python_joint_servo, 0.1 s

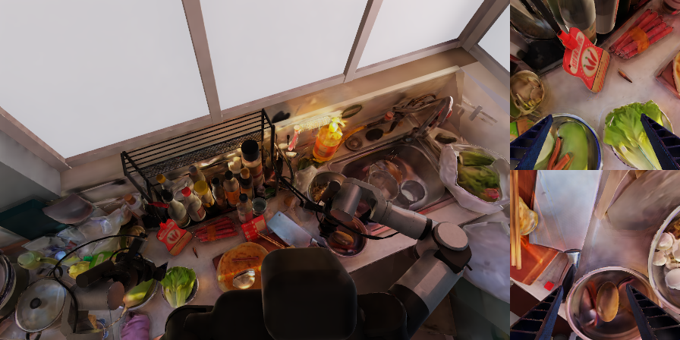R joints -62 -69 55 -115 -82 83 -93, 334 -208 140, 2 13 -99, 89 -45 -4, 72. L joints 46 55 50 -132 88 67 114, 237 417 202, 51 -20 -84, -40 -92 -2, 103. Camera 40 55 1202, 46 -1 -89, -5 -100 -2
right.servo_j([-1.080, -1.200, 0.965, -2.000, -1.423, 1.442, -1.630])
right.gripper.move(0.072)
left.servo_j([0.800, 0.956, 0.876, -2.308, 1.536, 1.177, 1.991])
left.gripper.move(0.103)

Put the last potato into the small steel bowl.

right.servo_j([-1.077, -1.164, 0.961, -1.978, -1.357, 1.359, -1.685])
right.gripper.move(0.073)
